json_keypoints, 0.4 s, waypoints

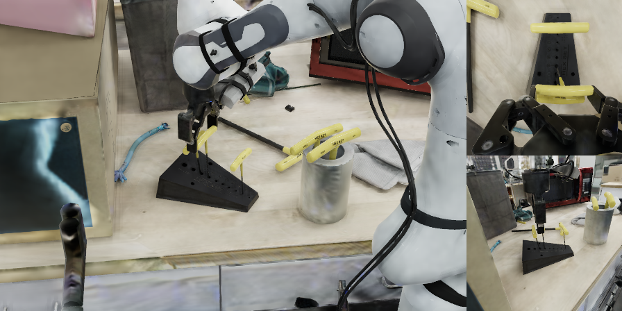R 460 334 130, 2 1 -100, -81 59 -1, 78. Camera -706 421 996, 78 -10 -61, -13 -99 0
{"arm": {"points": [456.9, 333.0, 249.5, 499.6, 305.8, 130.2, 420.1, 363.2, 129.0]}}

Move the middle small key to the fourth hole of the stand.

{"arm": {"points": [456.0, 332.1, 233.6, 482.6, 316.6, 114.0, 435.2, 350.8, 113.3]}}
